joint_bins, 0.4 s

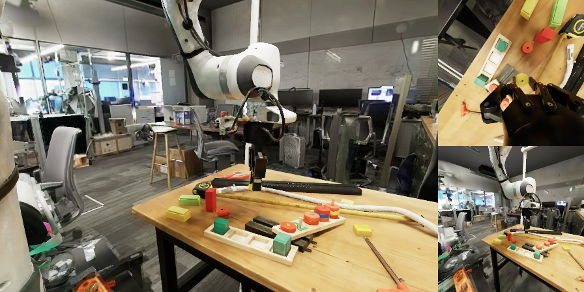R joints 9 15 0 -129 2 141 46, 521 83 106, -6 2 -100, 64 77 -2, 35. Camera 68 -311 343, 63 75 -21, 76 -65 -2

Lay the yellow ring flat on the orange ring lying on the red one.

150 125 129 113 121 143 199 0
